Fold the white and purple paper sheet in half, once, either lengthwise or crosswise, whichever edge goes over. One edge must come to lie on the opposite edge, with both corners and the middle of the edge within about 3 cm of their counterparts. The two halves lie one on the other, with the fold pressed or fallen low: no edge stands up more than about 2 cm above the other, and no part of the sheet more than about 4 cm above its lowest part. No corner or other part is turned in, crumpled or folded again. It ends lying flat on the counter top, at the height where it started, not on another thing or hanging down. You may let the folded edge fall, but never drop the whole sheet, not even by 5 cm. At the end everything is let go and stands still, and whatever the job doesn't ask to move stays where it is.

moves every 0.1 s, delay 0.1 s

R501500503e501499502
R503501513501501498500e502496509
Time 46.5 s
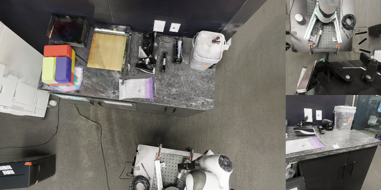C578 R563782199474594479404475510084e556716098

R507502529503502496500e504491520
R511503549504503493500e507486534
R515505569505504491500e510482550
R517509587506504488500e511479566
R517514603507504486500e511480581
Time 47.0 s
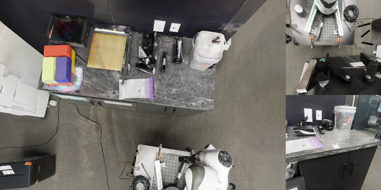C578 R567784215478597487403480512084e558714107

R514520617508504485500e510483593
R509527629509504485500e507489604
R503534638511503485500e504497611
R501527602507502489500e501502585
R495533605508501489500e498510588
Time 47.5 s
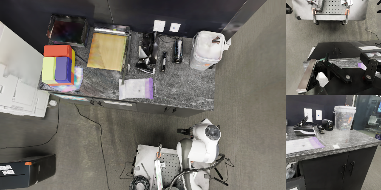C578 R569793258494600502401494513084e561710136

R487538613511500489500e495518590
R477547627515499489500e491529598
R481539596511500492500e492525576
R473549597511499494500e488534579
R466555599513498494500e485543579
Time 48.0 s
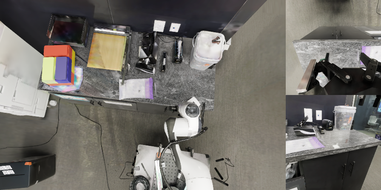C578 R561809294503599517401501511084e558718166

R455563605516497495500e481553581
R444574602517495496500e477562581
R457557573512497497500e483550559
R456557564511496498500e482552553
R455553557512496500500e483553546
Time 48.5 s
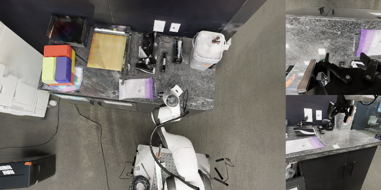C578 R544833324505594534400503506084e552734189

R450554554513495501500e482556542
R447557547512495501500e482557538
R452553538510496502500e483554532
R462542529508497502500e487545525
R476527522506498501500e491532516
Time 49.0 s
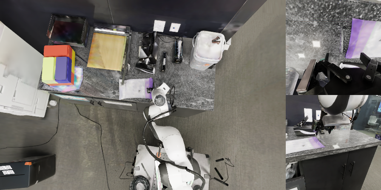C578 R524854339499588547400500499084e547750202

R488512515504499500500e496519509
R496502510503500499500
R500497507
R501496504
R501498503
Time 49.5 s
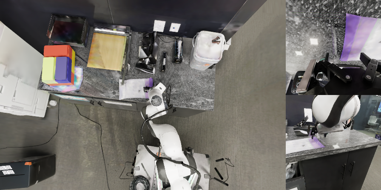C578 R522856342499587549400499498084e545756204

R502500501
R502501501
R502501501
hold
hold
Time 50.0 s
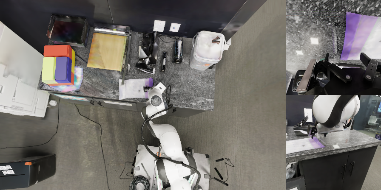C578 R523856342500587550400500499084e545756205

hold
hold
hold
R498501497500500500461
R497502494500499500461
R497503493500499500463
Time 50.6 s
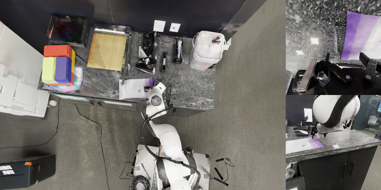C578 R522856342500587550400500499072e545756205

R498505491500499501473
R498506489500499501482
R499506488499499501492
R499507488
R499508489
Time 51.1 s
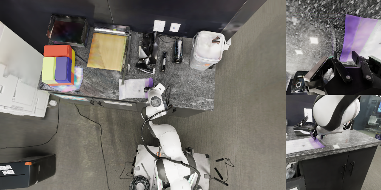C578 R522858341499587550400500498045e545757205

R499507490
R499508491
R499509492
R499509493
R499509494
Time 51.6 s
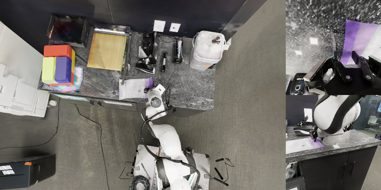C578 R521860340499587550400500498045e545757205

R499510494
R500512493
R500514493
R500500500500500500500
hold
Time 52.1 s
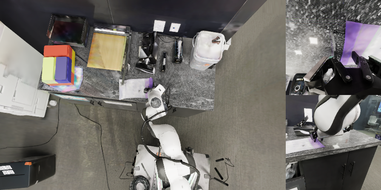C578 R521860340498586551400500497045e545757205

hold
hold
R500501499500500500460
R500501499500500500460
R501501499500500500460
R502502498499500500469
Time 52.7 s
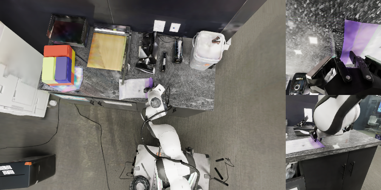C578 R521860341498586551400499497023e545757205

R503503498499500500478
R503503498499500500487
R501503497499500500492
R501503497499500500492
R500503497499500500492
R500503497
R500503498
R500503498
R500503498
R500503498
R500503498
R500502498
R500503498
R500502498
R500502498
R500502498
R500502498
R506497498498499500492
R512491498497499499492
R522479499497499499492
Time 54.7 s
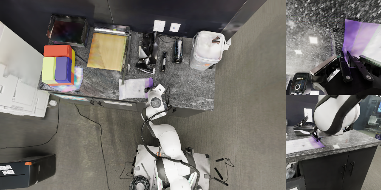C578 R521860341498586551400499498009e546757205

R532467499498499498492
R534449501
R530433500
R506424497
R484421493499497501492
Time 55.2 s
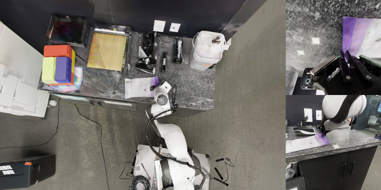C578 R534848343501587550400501499009e550752203

R463434491499497501492
R453447491499497501492
R453460493
R451470496
R451475499
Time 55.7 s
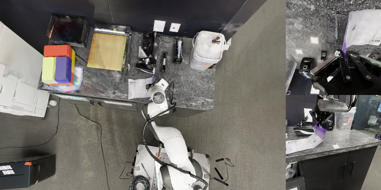C578 R520832340498588548400500496009e547745198

R454477501
R454482503
R453488506
R454493508503501499492
R454501509503501499492
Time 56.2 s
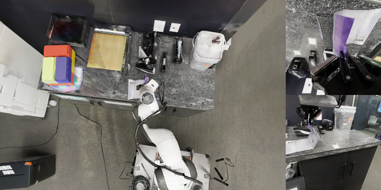C578 R501831337498588547400500496009e540747198

R454507510503501500492
R457509510503501500492
R459514511503501500492
R461518511503501500492
R464519511503501500492
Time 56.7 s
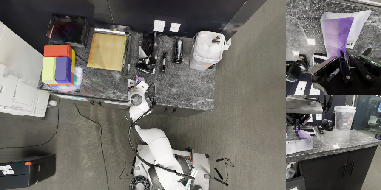C578 R487840337498589546400500496009e533755200

R468522511504501500492
R472520512504500499492
R476517512504500500492
R480512513504500500492
R484508513504500501492
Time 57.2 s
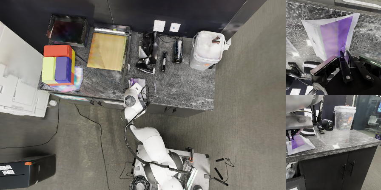C578 R481852337499589545400501496009e529763203

R486503513505500501492
R488500512505500501492
R488497512505500501492
R488496511505500501492
R488495511505500501492
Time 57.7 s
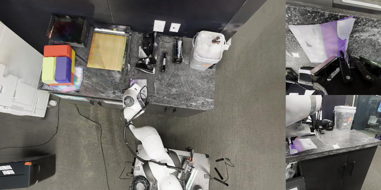C578 R480858337499589545400501497009e528768204

R488493510505500501492
R489493510505499501492
R489494510505499501492
R489493509504499501492
R489493509504499501492
